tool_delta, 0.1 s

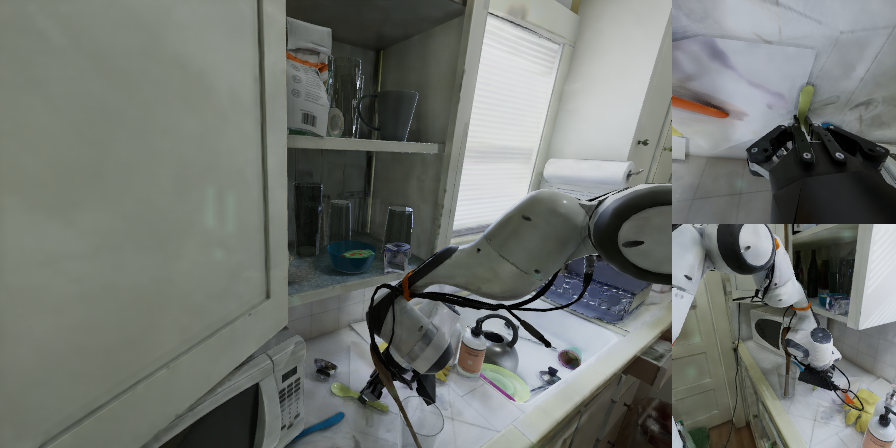R 103 628 579, -49 87 9, -35 -10 -93, 15. Camera 825, 1 27 96, 100 -5 0

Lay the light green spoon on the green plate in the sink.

R502501498500500500485
